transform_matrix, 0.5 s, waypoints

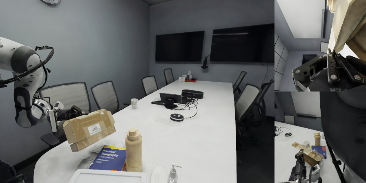R 588 173 275, 59 -81 0, 0 0 -100, 3. Camera 111 -532 638, 81 53 -26, 55 -84 -1
matrix: -0.809 -0.002 0.588 0.588 -0.588 0.002 -0.809 0.173 0.000 -1.000 -0.002 0.275; gripper: 0.003

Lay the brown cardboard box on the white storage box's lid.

matrix: -0.921 -0.001 0.391 0.532 -0.391 -0.003 -0.921 0.114 0.002 -1.000 0.003 0.313; gripper: 0.000
